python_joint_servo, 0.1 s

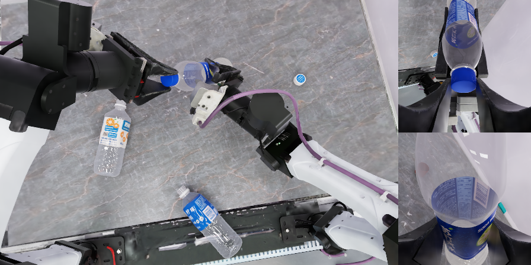R joints 35 92 44 41 -8 -42, 391 -34 181, 73 67 -12, 58 -51 64, 47. L joints -24 99 104 -59 25 -77, 344 42 282, 32 -61 -73, 59 -48 65, 29. Camera 157 11 741, 17 -4 -98, -11 -99 2
right.servo_j([0.604, 1.601, 0.762, 0.707, -0.134, -0.726])
right.gripper.move(0.047)
left.servo_j([-0.416, 1.729, 1.813, -1.024, 0.435, -1.340])
left.gripper.move(0.029)

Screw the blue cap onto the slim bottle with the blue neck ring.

right.servo_j([0.602, 1.596, 0.760, 0.716, -0.143, -0.728])
right.gripper.move(0.002)
left.servo_j([-0.423, 1.739, 1.820, -1.028, 0.423, -1.281])
left.gripper.move(0.000)
